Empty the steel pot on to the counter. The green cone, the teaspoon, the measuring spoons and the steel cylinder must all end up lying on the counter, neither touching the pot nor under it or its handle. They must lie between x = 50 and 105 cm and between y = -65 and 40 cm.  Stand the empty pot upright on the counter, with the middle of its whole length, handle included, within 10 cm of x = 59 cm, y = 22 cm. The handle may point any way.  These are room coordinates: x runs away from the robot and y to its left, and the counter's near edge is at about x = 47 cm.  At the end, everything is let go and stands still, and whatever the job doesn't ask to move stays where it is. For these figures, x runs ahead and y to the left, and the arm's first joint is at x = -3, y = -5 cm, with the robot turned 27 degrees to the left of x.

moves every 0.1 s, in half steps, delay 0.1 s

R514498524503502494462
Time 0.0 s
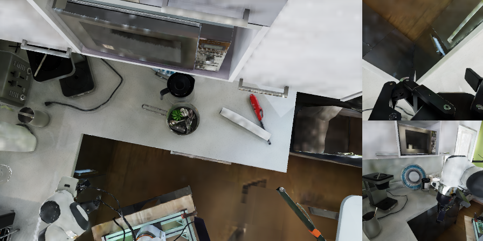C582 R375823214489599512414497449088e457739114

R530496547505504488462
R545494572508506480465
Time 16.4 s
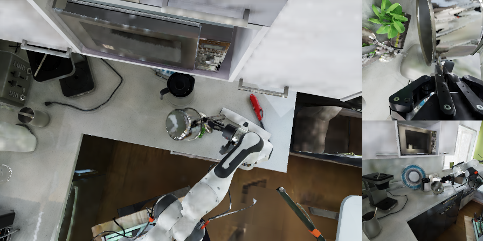C582 R520832296420536548454412489005e491768188

R484458482486522512496
R502476483485522511496
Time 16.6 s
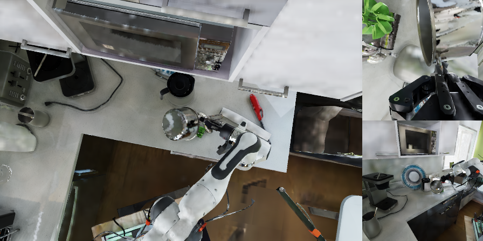C582 R516827296420536548453412489005e488765187

R514492485485522511496
R519500488483522512496
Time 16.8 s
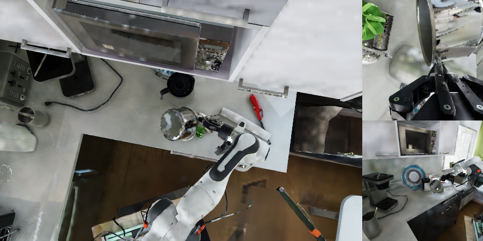C582 R516826295420536548453412489005e487763186

R519500491486522512496
R517498491486520512496
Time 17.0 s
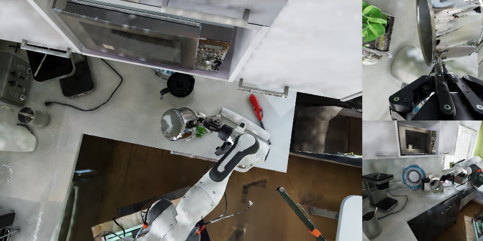C582 R517827295422537550453412492005e487762185

R511492494489514512496
R504492496493510510496
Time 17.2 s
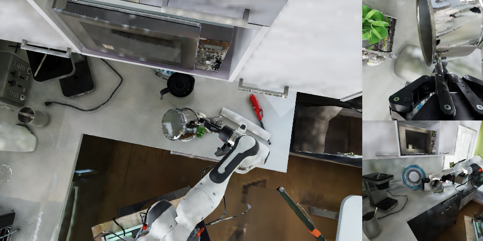C582 R518827294423537552455411497005e487761184

R501492501496506507496
R499498504
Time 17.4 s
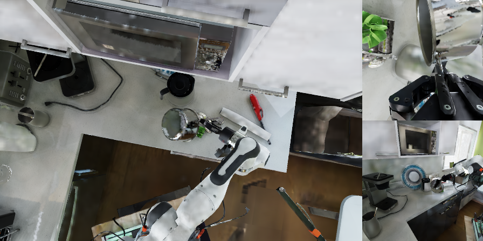C582 R518827293423536553456410499005e487760183

R500500506
R500502506
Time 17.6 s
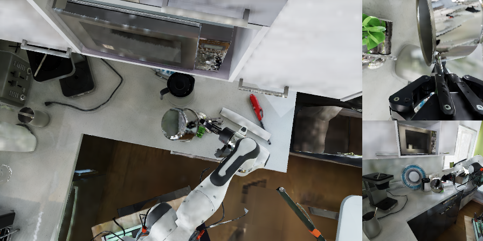C582 R518826294423536553457410500005e486760183

R502502504
R503502503
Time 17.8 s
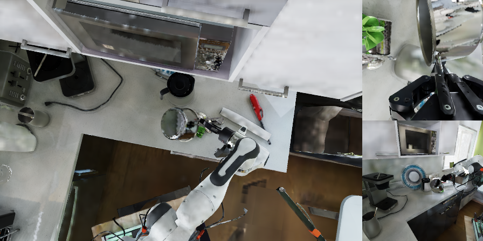C582 R518826294423536554458409500005e486760183

R503502503
R503502503
R503502503
R504502501
R490490502502498489496
R479478502501498479496
R457462499501498463496
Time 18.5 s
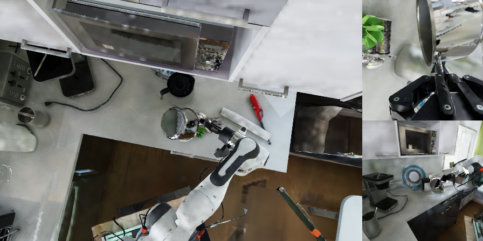C582 R518826295425536554456410499005e485759183

R435448491501498452496
R416442482501498443496
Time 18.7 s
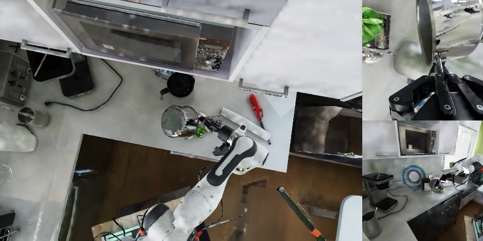C582 R516823297428543555448415499005e482756181

R407442474500498441496
R404448466502498439496
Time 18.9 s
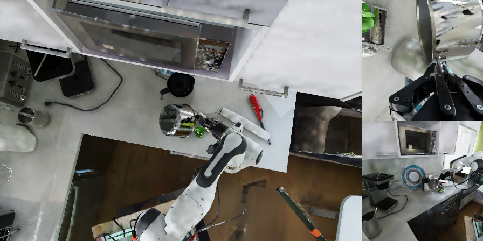C582 R509818298435553555436423499005e475750176

R405458461502498439496
R408468461500498441496
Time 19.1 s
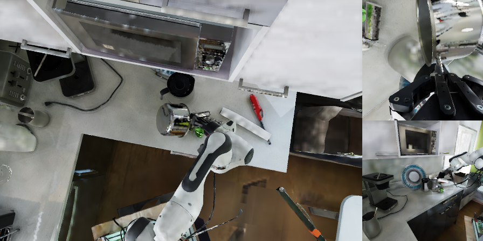C582 R503814298444562555426433499005e468745170

R408474464500498441496
R407478468500498441496
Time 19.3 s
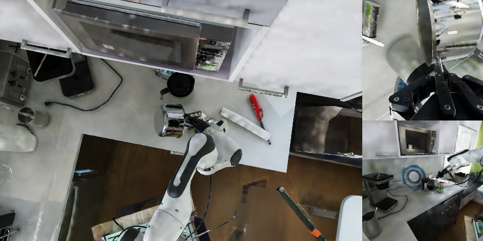C582 R496812297452569555417444499005e462741164

R407480474502500439496
R407484477502500439496
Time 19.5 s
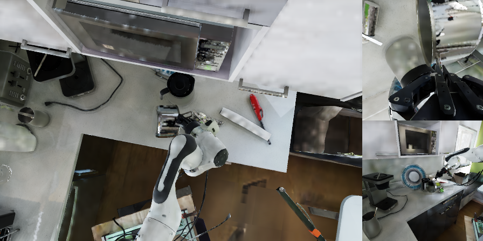C582 R488811296462575554410456499005e458738158

R409486481505498439496
R410488485505498439496
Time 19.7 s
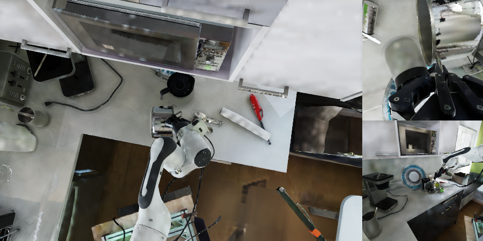C582 R480811296473580554405468500005e454737153

R415486489506496437496
R443484491507496452496
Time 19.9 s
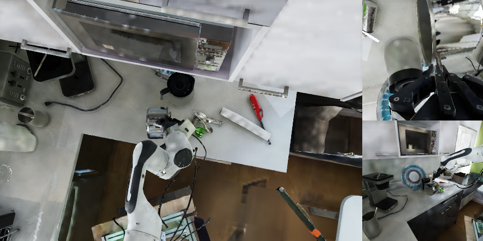C582 R473812295485583553402481500005e452736149

R443476497508496453496
R442468501508496450496
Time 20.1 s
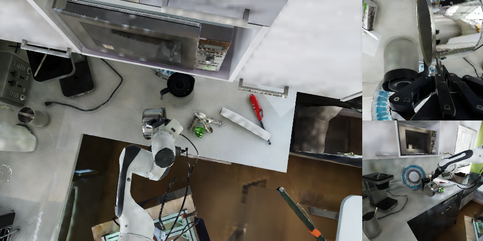C582 R467812295492584553400490500005e450736147

R455466505508496456496
R442466507508494456496
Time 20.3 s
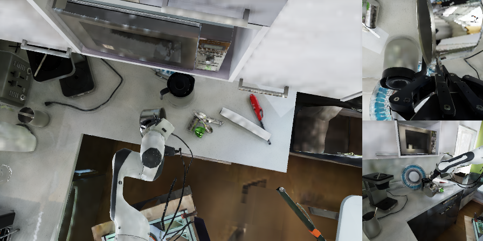C582 R464811295499585553400498501005e449736146

R438468508509494452496
R452470510508494456496
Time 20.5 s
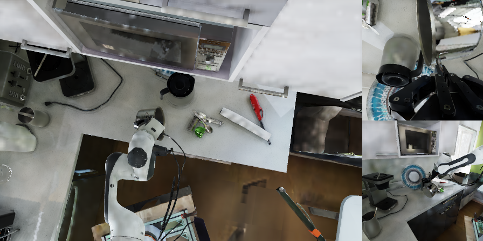C582 R457811295509584553400509501005e447736145

R442472512508492453496
R438474514508492450496
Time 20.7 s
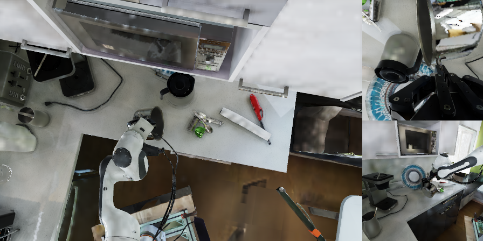C582 R451811295516583554402518501005e445736145

R452474513507492454496
R444476516505492453496
